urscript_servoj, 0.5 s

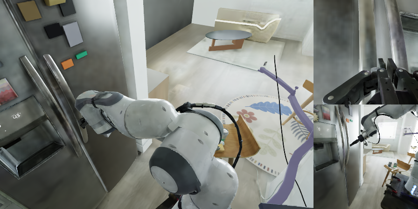R joints -10 -1 23 -125 86 163 -98, 659 148 1120, 69 46 -55, -55 84 1, 10. Camera -66 218 1762, 59 -46 -66, -62 -78 -1
servoj([-0.1685, -0.0118, 0.4008, -2.1820, 1.4929, 2.8503, -1.7109])
rq_move(226)

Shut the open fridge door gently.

servoj([-0.1961, -0.1791, 0.3838, -2.2758, 1.3993, 2.7866, -1.5817])
rq_move(38)
